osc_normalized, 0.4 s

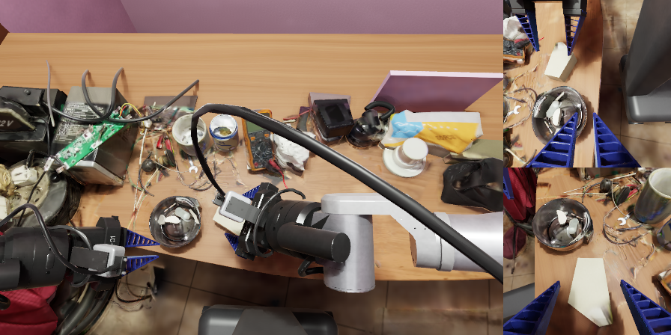R 238 63 69, 22 66 -72, 95 -31 0, 81. L 160 212 104, 10 -71 -69, -98 4 -18, 22. Camera 133 4 703, 32 4 -95, 3 -100 -3

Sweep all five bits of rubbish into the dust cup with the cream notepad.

[0.005, -0.018, 0.104, 0.002, -0.001, 0.000, -0.58, 0.000, 0.000, 0.000, 0.000, 0.000, 0.000, 0.58]
